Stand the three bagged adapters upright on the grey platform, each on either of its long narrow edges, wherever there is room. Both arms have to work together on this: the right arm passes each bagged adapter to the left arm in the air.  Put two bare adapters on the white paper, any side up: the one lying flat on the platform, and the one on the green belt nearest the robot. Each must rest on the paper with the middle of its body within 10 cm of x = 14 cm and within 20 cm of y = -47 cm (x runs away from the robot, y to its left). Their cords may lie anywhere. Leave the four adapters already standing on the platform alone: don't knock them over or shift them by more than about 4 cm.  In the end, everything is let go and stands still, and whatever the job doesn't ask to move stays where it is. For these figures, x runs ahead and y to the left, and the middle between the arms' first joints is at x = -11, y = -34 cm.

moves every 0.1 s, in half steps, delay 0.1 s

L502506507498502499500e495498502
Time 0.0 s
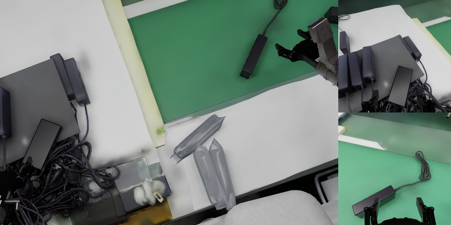C577 R585783370456558569583497556070e625775251 L408753279503558581600500497071e448753169

L507524522496510500500e482490508
L511550540491520501500e467482515
L516574549486528503500e456472522
L517592547482530504500e450464524
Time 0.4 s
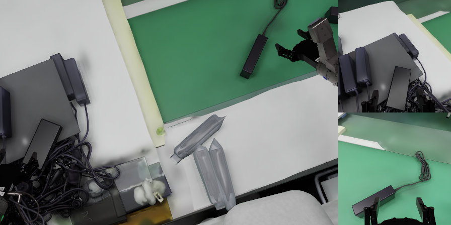C577 R585783370456558569583497556070e625775251 L411761286512562577599500484071e444750171

L513600535479528505500e450460524
L508598520479524505500e457462524
L502582507482518504500e465468519
L498552499486510503500e478478513
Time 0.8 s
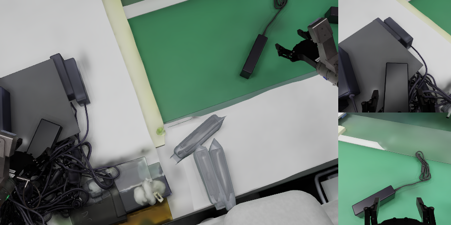C577 R585783370456558569583497556070e625775251 L413780291522572565595500467071e436744175

L496522499493504502500e489490507
L497504501
hold
hold
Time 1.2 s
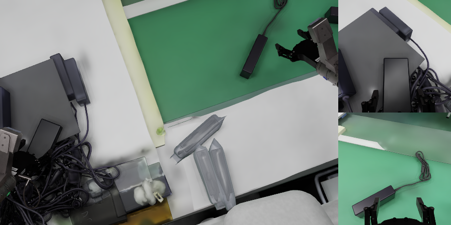C577 R585783370456558569583497556070e625775251 L412782291523574563594500466071e434742176

hold
R498500499499484497486 L498506499
R494498498498470495486 L498510499
R501498503497466490490 L500512500
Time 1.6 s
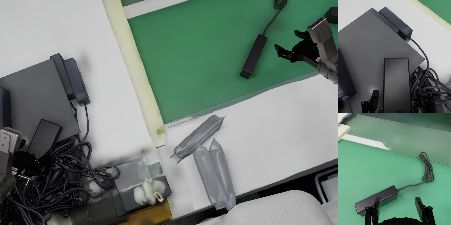C577 R584783370449559563577497564058e630773254 L412783290523575562594500466071e434742176

R499498502497464490500 L499512502
R501498503496464492500 L499514502e496488494
R500500504496466492500 L497514501e496486494
R500500504496466492500 L500516496
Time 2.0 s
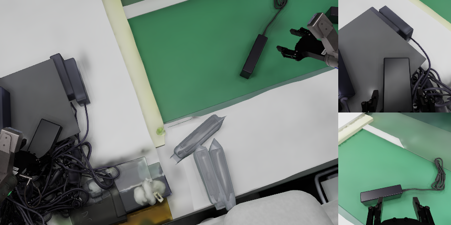C577 R583783369438563547557496582056e640765263 L412785291523574563594500466071e434742176

R499498502496464492500 L501514498
R499496504496464492500e545436555 L500514500
R499496504496466492500e541432556 L500514500
R507500505499480491500 L500508500
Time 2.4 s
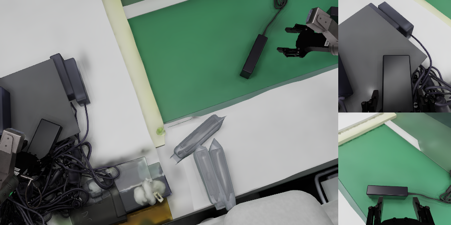C577 R582782369431566528534496594056e647756273 L412788291523575562594500466071e434741175

R503500503500482494500 L500506500
R498500499498476495500e513454539 L498508499
R500498504498478495500e515450540 L498510499
R506498507498478493500 L498510499
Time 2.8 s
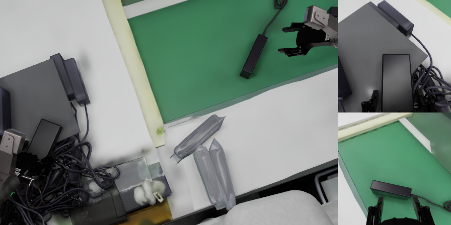C577 R581782369430569517520496598056e649748281 L412789291523575562594500466071e434742175

R499496502498474495500 L500510500
R499494504500478496500e494470538 L500508500
R494494504499478497500e504444542 L500508500
R501498503498476493500 L499510502
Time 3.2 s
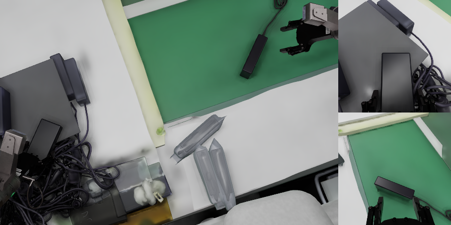C577 R580782368430571501499498600056e648738290 L412791291523575562594500466071e434742175

R506496507498480493500 L499510502
R504494508498478493500e493420548 L500508500
R504496506498474493500 L498508499
R507494509501478492500 L498510499
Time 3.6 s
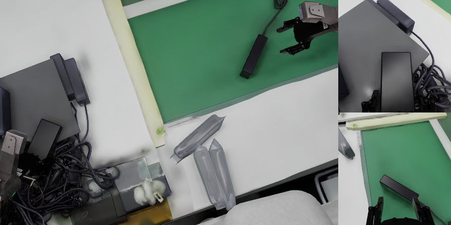C577 R579783367432572489485500599056e648728297 L412792291523575563594500465071e434742176

R511492511502488494500e487442529 L498508499
R505492508
R503498503
hold
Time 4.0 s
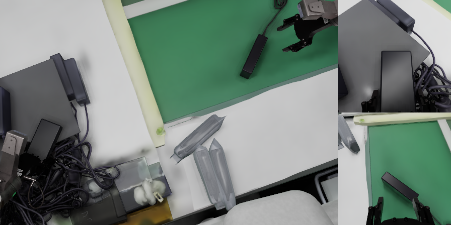C577 R580782369434574486480500598056e646719301 L412793290523575562594500466071e434743176

hold
hold
L500500500500500500460
L500500500500500500460
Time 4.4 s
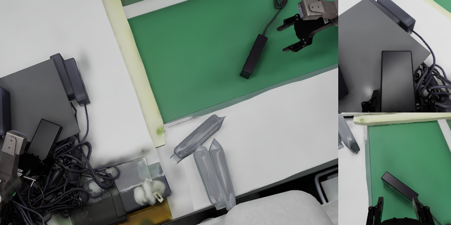C577 R580782369434574486480500598056e646719301 L412793291523575563594500466060e434743176

L502500501500500500460
L502500501500500500460
L502500501500500500460
L502478501
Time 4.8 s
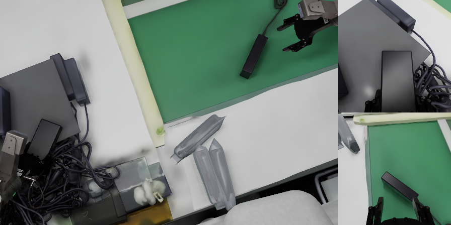C577 R580782369434574486480500598056e646719301 L412793290523575562594500466060e434742176

L502456501
L502424505
L504408508
L507400511
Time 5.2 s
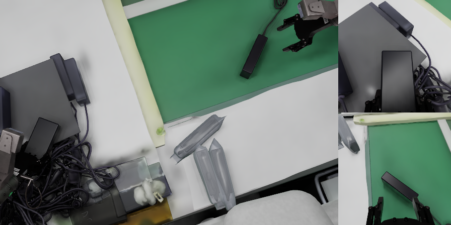C577 R580782369434574486480500598056e646719301 L413782291523575562594499466060e433740176

L508400512
L513398516
L515398518e474450507
L518398520e473442509
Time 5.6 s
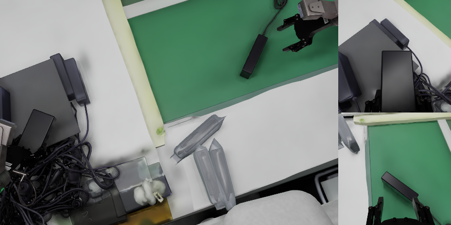C577 R580782369434574486480500598056e646719301 L415764293524574562594498466060e429733177

L516404519
L510440512
L504472506
L502492501
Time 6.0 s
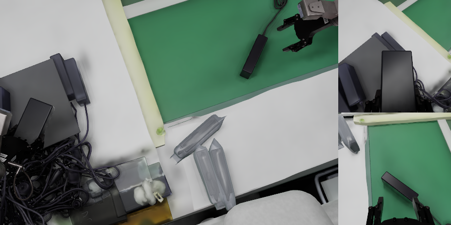C577 R580782369434574486480500598056e646719301 L417753295523575562594500466060e425727179

L502494501
L502494501
L502494501
L502494501
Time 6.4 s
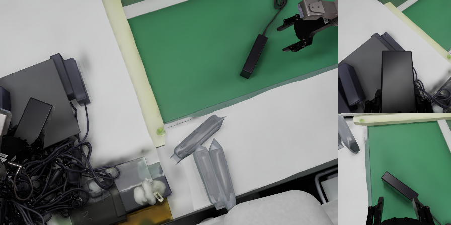C577 R580782369434574486480500598056e646719301 L417752295523575563594500466060e425726179

hold
hold
hold
hold
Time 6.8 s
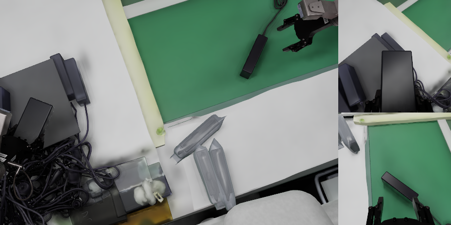C577 R580782369434574486480500598056e646719301 L417752295523575563594500466060e425726179

hold
hold
hold
hold
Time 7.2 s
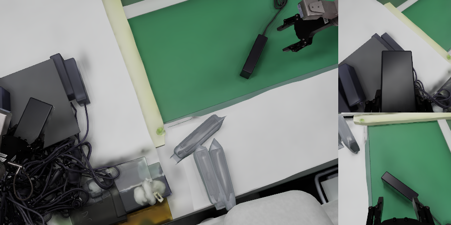C577 R580782369434574486480500598056e646719301 L417752295523575563594500466060e425726179

hold
hold
hold
hold
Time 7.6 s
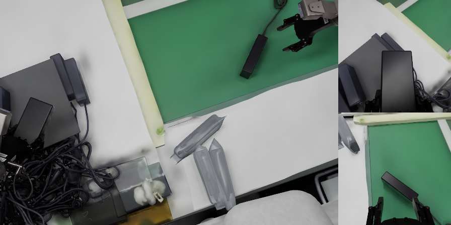C577 R580782369434574486480500598056e646719301 L417752295523575563594500466060e425726179

hold
hold
hold
hold
